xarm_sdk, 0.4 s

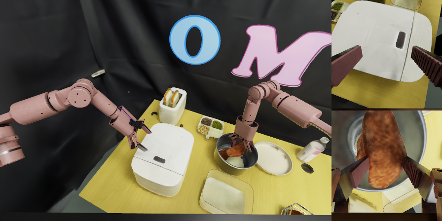R 478 -366 142, -14 -8 -99, -82 -54 17, 59. L 442 75 263, -7 -57 -82, -99 12 1, 81. Base. Camera 60 -1 841, 70 0 -71, 1 -100 0
right.set_servo_cartesian([478.0, -366.3, 142.5, 170.5, 0.4, -56.7])
right.set_gripper_position(613)
left.set_servo_cartesian([442.2, 75.0, 262.8, 179.6, -35.0, -96.6])
left.set_gripper_position(841)
base.move(0.0, 0.0, 0.0)

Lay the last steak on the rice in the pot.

right.set_servo_cartesian([474.8, -368.9, 119.7, 170.4, 0.4, -56.7])
right.set_gripper_position(191)
left.set_servo_cartesian([442.3, 75.2, 262.8, 179.7, -35.0, -96.7])
left.set_gripper_position(850)
